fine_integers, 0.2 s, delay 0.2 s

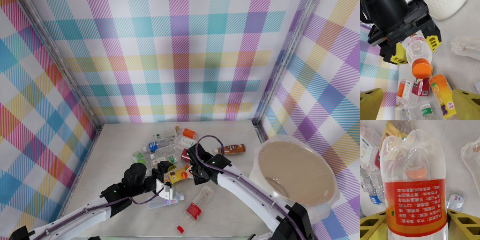R 298 -102 179, 42 17 -89, -87 -22 -45, 52. L 252 -1 223, 43 -81 -39, -62 5 -78, 79. Camera -63 -51 888, 70 2 -71, 0 -100 -3
29820,-10161,17917,-21598,16540,-3362,5242,25167,-82,22271,12786,-22530,17120,7941

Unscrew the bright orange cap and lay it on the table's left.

29820,-10161,17917,-21598,16540,-3362,1127,26239,-3928,20264,12768,-22879,17443,7934
